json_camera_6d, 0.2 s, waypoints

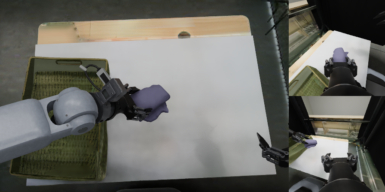R 342 89 876, -23 -55 81, 96 -27 8, 90. L 3 13 976, 53 -6 84, 52 81 -27, 65. Camera 1088, 0 -32 -95
{"right": {"position": [0.342, 0.089, 0.876], "rotation": [-0.172, -0.793, -0.585, 0.959, -0.270, 0.084], "gripper": 0.090}, "left": {"position": [0.003, 0.013, 0.976], "rotation": [0.666, -0.583, -0.464, 0.522, 0.810, -0.269], "gripper": 0.065}}

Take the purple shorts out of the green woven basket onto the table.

{"right": {"position": [0.342, 0.089, 0.876], "rotation": [-0.172, -0.793, -0.585, 0.959, -0.270, 0.084], "gripper": 0.090}, "left": {"position": [0.000, 0.020, 1.013], "rotation": [0.699, -0.535, -0.475, 0.461, 0.844, -0.274], "gripper": 0.024}}
